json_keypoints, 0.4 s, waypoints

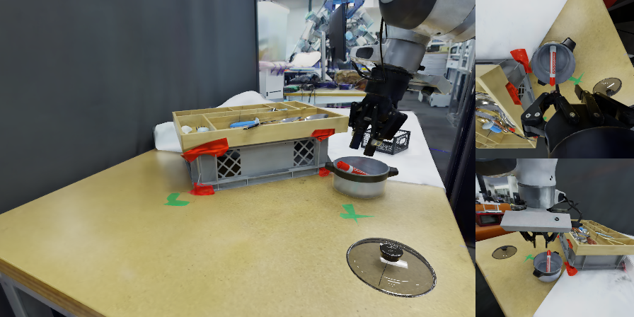R 487 -38 116, 17 23 -96, -82 58 -1, 44. Camera 322 575 315, 61 -71 -35, -77 -64 -4
{"arm": {"points": [466.0, -65.5, 230.6, 512.9, -57.0, 115.8, 460.6, -19.8, 115.2]}}

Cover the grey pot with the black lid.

{"arm": {"points": [433.6, 2.0, 236.8, 473.3, 2.3, 119.0, 421.1, 39.8, 119.1]}}
